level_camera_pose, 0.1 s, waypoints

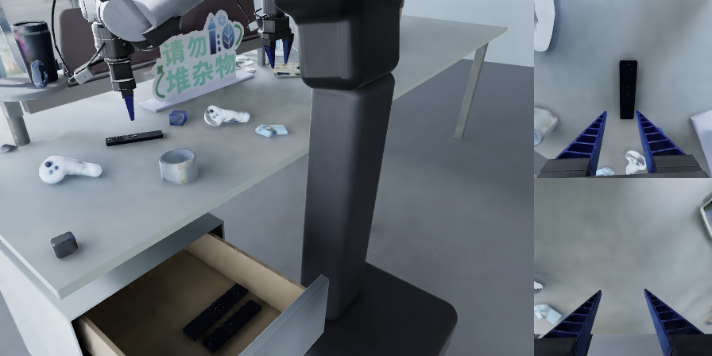R 41 382 1398, 0 100 1, 61 -1 79, 71. L -360 411 1019, -2 100 -1, -37 0 93, 49. Camera 754, 0 51 86, 100 0 0
R510596599500600501561499579071 L410603505498600499463500593049

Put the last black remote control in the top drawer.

R510596599500600501560499580072 L409603507499600499465500594051
